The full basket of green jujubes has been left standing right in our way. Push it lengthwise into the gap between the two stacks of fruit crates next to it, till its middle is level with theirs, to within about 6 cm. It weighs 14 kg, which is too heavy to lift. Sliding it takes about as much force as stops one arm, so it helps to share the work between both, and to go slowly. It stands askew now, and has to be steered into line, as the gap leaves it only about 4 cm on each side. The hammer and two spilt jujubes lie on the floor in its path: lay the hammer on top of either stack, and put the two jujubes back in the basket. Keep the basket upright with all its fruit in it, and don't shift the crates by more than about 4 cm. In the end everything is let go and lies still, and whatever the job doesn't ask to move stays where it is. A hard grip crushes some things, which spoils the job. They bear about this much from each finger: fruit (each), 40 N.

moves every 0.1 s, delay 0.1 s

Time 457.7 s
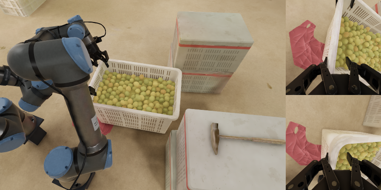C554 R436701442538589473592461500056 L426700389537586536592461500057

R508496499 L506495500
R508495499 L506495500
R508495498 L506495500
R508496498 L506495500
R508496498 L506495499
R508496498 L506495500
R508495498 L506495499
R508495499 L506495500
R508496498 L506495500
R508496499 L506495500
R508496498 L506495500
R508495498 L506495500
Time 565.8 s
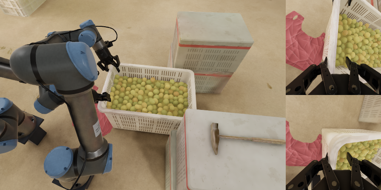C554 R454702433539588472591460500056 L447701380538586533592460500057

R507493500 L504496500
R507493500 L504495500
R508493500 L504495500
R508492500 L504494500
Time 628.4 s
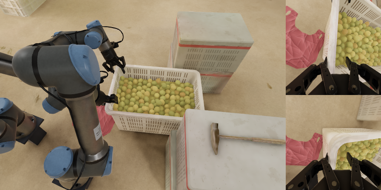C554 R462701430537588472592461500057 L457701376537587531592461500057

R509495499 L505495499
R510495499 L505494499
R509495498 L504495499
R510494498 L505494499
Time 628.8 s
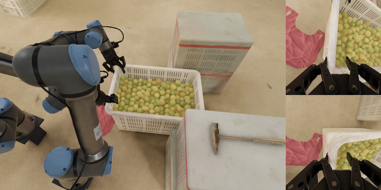C554 R462701430537588472592461500057 L457701376537587531592461500057

R509495498 L505494499
R510494498 L505494499
R510494498 L506494499
R510495498 L505495499
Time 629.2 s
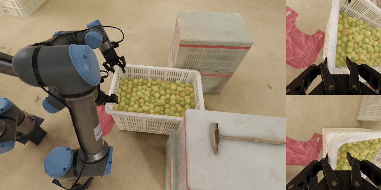C554 R462701430537588472592461500057 L457700376537588531592461500057

R510495498 L505495499
R510495498 L506495499
R510495497 L506495498
R510495497 L506495498
R510495497 L506495498
R510495498 L506495499
R511495498 L506495499
R510496498 L506495499
R510496498 L506496499
R510495498 L506495499
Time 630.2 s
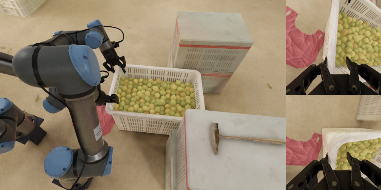C554 R463701430537588472592461500057 L458700376537588531592461500057

R511495498 L506495499
R510495498 L506495499
R510495498 L506495499
R511495498 L506495499
R511495497 L507495498
R511495497 L507495498
R511495497 L507495498
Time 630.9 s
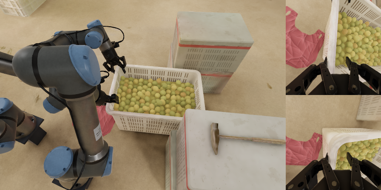C554 R463701430537588472592461500057 L458700376537588531592461500057

R511495498 L508495499
R512495498 L507494499
R500500500500500500500 L500500500500500500500
R500500500 L500500500
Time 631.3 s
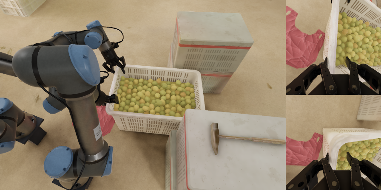C554 R463701429537588472592461500056 L458700376537588531592461500056

R495503501 L493502503
R492501502 L497501502
R493501502 L497500501
R497500501
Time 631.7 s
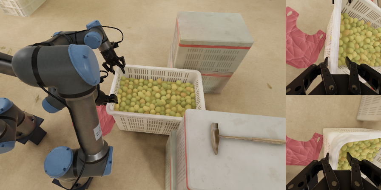C554 R462701430537588472592461500056 L456701376536588531592462500056

hold
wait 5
R502502500500500499500 L501500500500500498500
R504502499500501498500 L502501499500501497500
R505502499 L503502499
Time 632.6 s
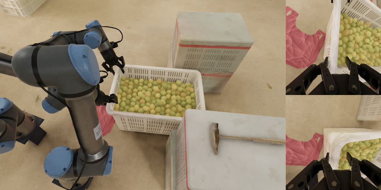C554 R461701430538588472592460500056 L457701376538587531592460500056

R505502498 L503503500
R505502498 L503503500
R506502499 L503502500
R505501499 L503500500
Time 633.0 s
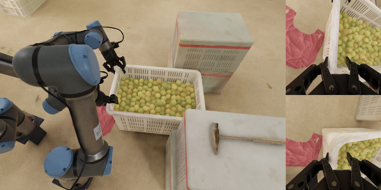C554 R463702430539588472591459499056 L457701376539587531591459500056

R504500499 L503498500
R504499499 L503497500
R504499499 L503498500
R505499499 L503497500
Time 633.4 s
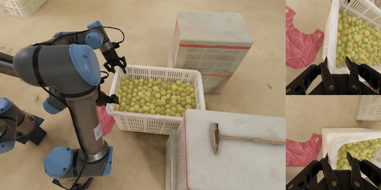C554 R464702430538588471592460499056 L458701376539587531591459500056

R506498499 L504497500
R506498499 L504496500
R507497499 L504496500
R507497499 L504495500
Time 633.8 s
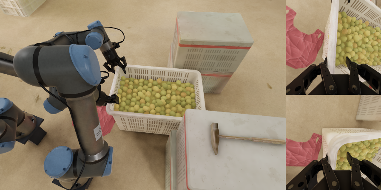C554 R464702430538588471592460499056 L458701376538587531592460500057

R507496499 L505495500
R507496499 L505494500
R508496499 L505494500
R508496499 L505494500
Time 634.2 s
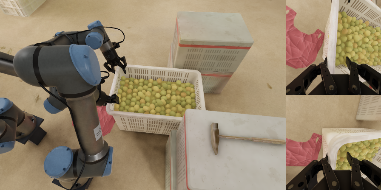C554 R464702430538588471592460499056 L459701376538587531592461500057

R508495499 L505493500
R508495499 L506493500
R509494499 L506492500
R508495499 L506493500
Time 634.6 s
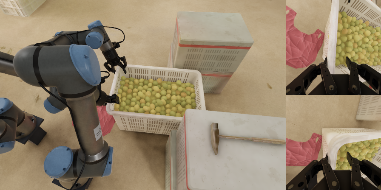C554 R464702430538588471592460500057 L459701376537588531592461500057

R508495499 L506492500
R508495498 L506493500
R508495498 L506493500
R508496498 L506494500
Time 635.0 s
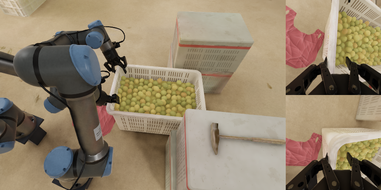C554 R464701430538588471592460500057 L459700376537588531592461500057

R508496498 L506494500
R508496498 L506494500
R508496498 L506494500
R508496498 L506494500
R508497498 L506495499
R508497498 L506495499
R508497498 L506495499
R508496499 L506495500
R509496499 L506494500
R509496499 L506494500
R509496499 L506494500
R509496498 L506494500
R509496499 L506494500
R509496498 L507495500
R509497498 L507495500
R509497498 L506495500
R500500500500500500500 L500500500500500500500
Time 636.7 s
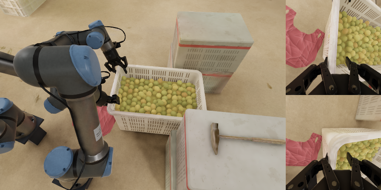C554 R465702430538588471592461499056 L459700375537588530592461500057

R500500500
L496499502
R495501503 L498498503
R495501502 L498498503
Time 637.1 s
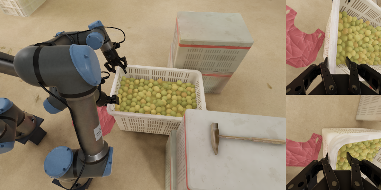C554 R464702430538588472592461499056 L458701375537588530592461500056

R496501502
hold
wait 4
R501500499499500499500 L501501500
R502499498 L501502500500500499500
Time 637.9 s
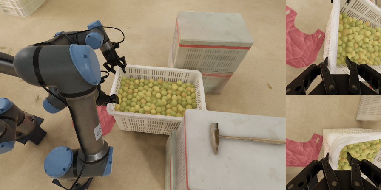C554 R463702430538588471592460499056 L458700375537588530592461500056

R504499498 L502503500
R504499498 L501504500
R504498497 L501504500
R503498497 L501504500
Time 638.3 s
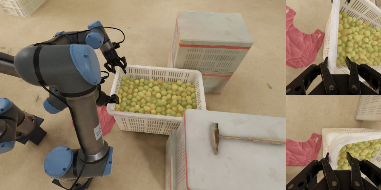C554 R464702430538587471592460500056 L459701376538587531592460500056

R504498498 L502502499
R504498499 L502500499
R504498500 L503498499
R505497499 L503498500
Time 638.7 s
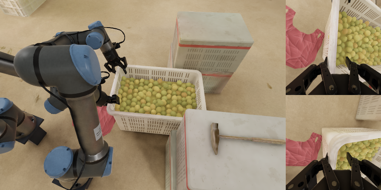C554 R465702429538588471592460500056 L459701375538587530592460500056

R506497499 L503498500
R507497499 L504497499
R507496499 L504497499
R507496499 L504496499
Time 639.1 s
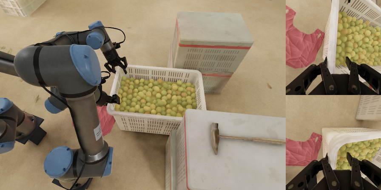C554 R465702429538588471592460500056 L459701376537588530592461500057

R507495499 L504495499
R508495499 L504495499
R508494499 L505495499
R508494499 L505494499
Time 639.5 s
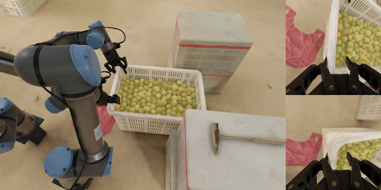C554 R465702429538588471592461500057 L459701376537588530592461500057

R509494499 L505494499
R509493499 L505493499
R508494499 L505494499
R509493499 L505493499
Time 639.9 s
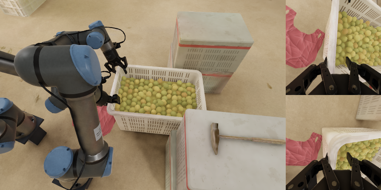C554 R465702429538588470592461500057 L460701376537588530592461500057

R508494499 L505494499
R509493499 L505493499
R508494499 L505494499
R509494499 L505494499
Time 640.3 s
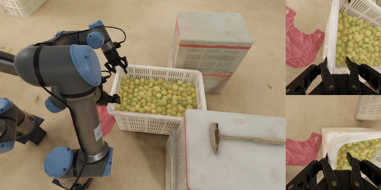C554 R465701429538588470592461500057 L460700376537588530592461500057

R508495499 L505495499
R508495499 L505495499
R508495499 L505495499
R508495499 L505495499
R509495499 L506495498
R509496498 L506495498
R509496498 L506496498
R509496499 L506496499
R509496499 L506496499
R500500500500500500500 L500500500500500500500
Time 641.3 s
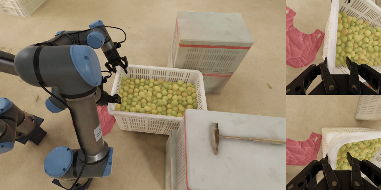C554 R466701429537588471592461500057 L460700375537588531592461500057

R500500500 L500500500
R501493501 L498497500
R501493501 L496498503
R498498502 L496499503
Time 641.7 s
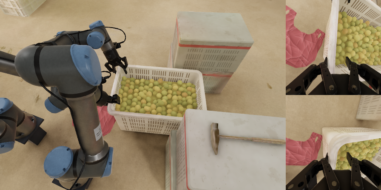C554 R465702430537588470592461500056 L460700375537588530592462500056

R500500500 L497500502
hold
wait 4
R501500499501500499500 L501502499500500499500
R502501499501500498500 L502503499500500497500
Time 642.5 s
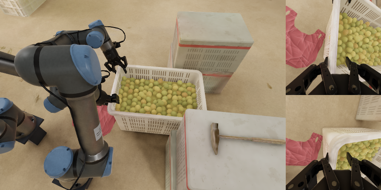C554 R465701430538588471592461500056 L459700376537588531592461500056

R502501498 L502505499
R502500498 L501506499
R502500498 L501503499
R503499499 L502501499
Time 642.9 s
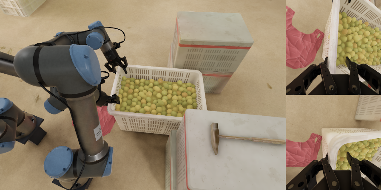C554 R465702430539587471591459500056 L459701376539587531591459500056

R504498499 L503498499
R505498499 L503497500
R506497499 L503498500
R507497499 L503497500
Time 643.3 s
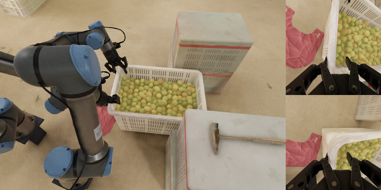C554 R465702430539588471592460500056 L460701375539587531591459500056

R507497499 L504497500
R507496499 L504496500
R507496499 L504496500
R508495498 L504495500
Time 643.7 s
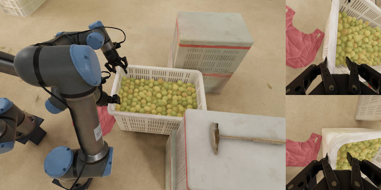C554 R465702430538588471592460500056 L460701375538587531592460500057

R508495499 L504495500
R508494499 L505494500
R509494498 L505494500
R509493498 L505493500
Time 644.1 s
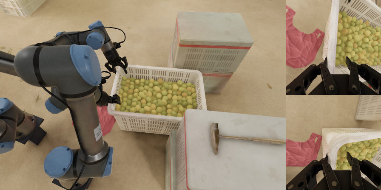C554 R465702430538588471592460500056 L460701375538588530592460500057

R509493498 L505493500
R509493499 L505493500
R509493499 L505493500
R509494499 L505493500
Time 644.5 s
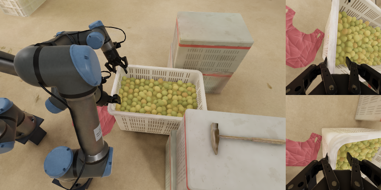C554 R466701429538588471592460500056 L460700375538588530592460500057

R509494498 L505494500
R509494498 L505494500
R509494498 L505494500
R508495498 L505495500
R509495498 L505495499
R509495498 L505495499
R509495498 L506495499
R509496498 L506495499
R509496498 L506495499
R509496498 L506495499
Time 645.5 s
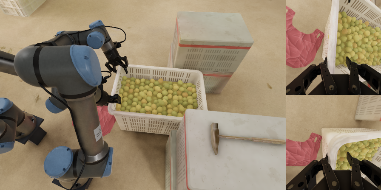C554 R466701429538588471592460500057 L461700375538587531592460500057

R500500500500500500500 L500500500500500500500
R500500500 L500500500
R501495501 L500497500
R494499505 L502497500
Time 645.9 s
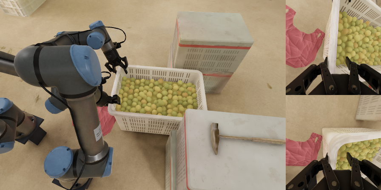C554 R466702429538588471592461500056 L460701375537588530592461500056

R490499508
R492501505
R496500502
hold
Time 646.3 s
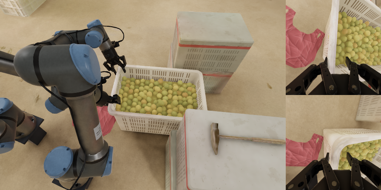C554 R463701431538588471592460500056 L460700375537588531592461500056

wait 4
R502501499 L500499500
R503501498500500499500 L500500500500500498500
R505501497 L500501500
R505500497
R505500497 L500502500
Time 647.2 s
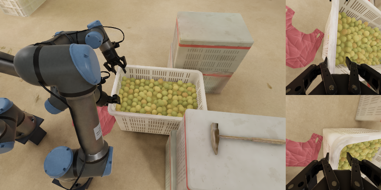C554 R464702430539587471591459500056 L460700375539587531591459500057

R505500497 L499503500
R505500497 L499504500
R505500497 L499504500
R504499497 L500503501
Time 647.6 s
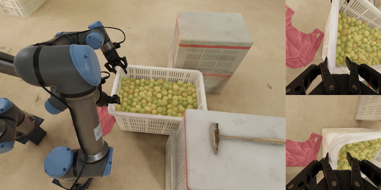C554 R465702429539587471591459500056 L460701375540587531591458500056

R504498499 L501501501
R504498499 L501500501
R505498500 L502498500
R506497500 L503497500
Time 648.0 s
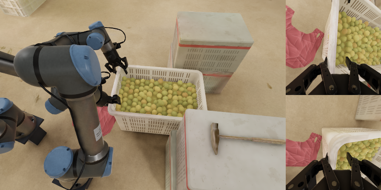C554 R466702429539588471592460500056 L461701375539587531591459500056

R507497499 L504497500
R507497499 L504496500
R507496499 L504496500
R507496499 L504495500
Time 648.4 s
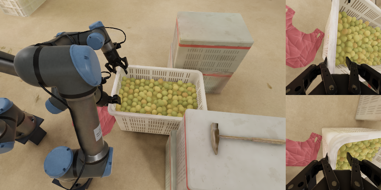C554 R466702429538588471592460500056 L461701375538587531592460500057

R508495499 L505495500
R508495499 L505494500
R508494499 L505494500
R508494499 L505494500
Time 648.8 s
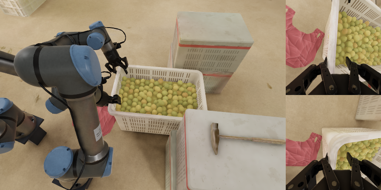C554 R466702429538588471592460500056 L461701375538588530592460501057

R508494499 L505493500
R509494499 L505493500
R509494499 L506493500
R509494500 L505493500
R509494500 L506493500
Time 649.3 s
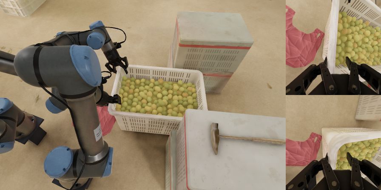C554 R466702429538588471592460500056 L461700375537588530592460501057

R508494499 L505493500
R508495499 L505494500
R508496499 L505495500
R508496499 L505495500
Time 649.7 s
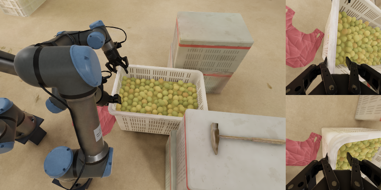C554 R467701429538588471592460500057 L461700375538587530592460501057

R508496499 L505495500
R508496499 L505495500
R508496499 L505495500
R508496499 L506495500
R508496499 L506496499
R509496499 L506496499
R509496499 L506495499
R500500500500500500500 L500500500500500500500
R500500500 L500500500
R498500500 L501498500
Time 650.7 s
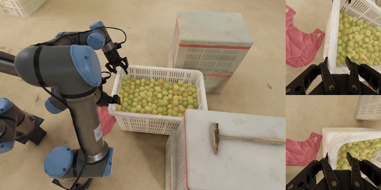C554 R466702429538588471592461500056 L461700375537588531592461501057

hold
hold
hold
hold
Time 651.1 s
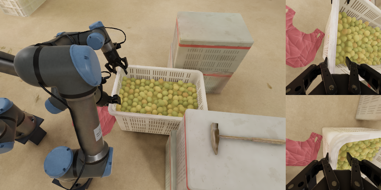C554 R466702429538588471592460500056 L461700375538587531592460500056

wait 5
R501499501 L499502500
R502499501500500499500 L499504501
R503499501 L499505501
R503499501 L499506502
R503499500 L501503501
R504499500 L502501501
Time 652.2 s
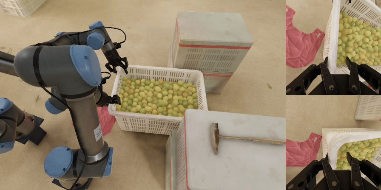C554 R466702429539588471591460500056 L460701375538587531592460501056

R505499500 L503498499
R506498500 L503498499
R507498500 L503498499
R508498500 L503497500
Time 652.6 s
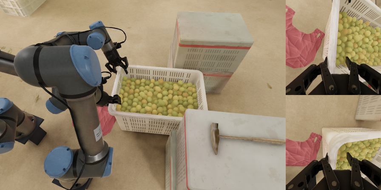C554 R466702429538588471592460500056 L461701375538587531592460501056

R508497500 L503498499
R508497500 L503497499
R508496500 L503497499
R509496500 L504496499
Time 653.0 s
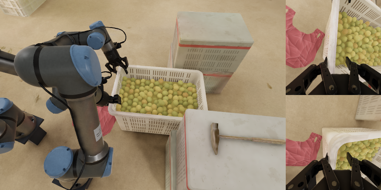C554 R466702429538588471592460500057 L461701375537588531592461501057

R509495500 L504496499
R509495500 L504495499
R508496499 L504496499
R509495499 L504495499
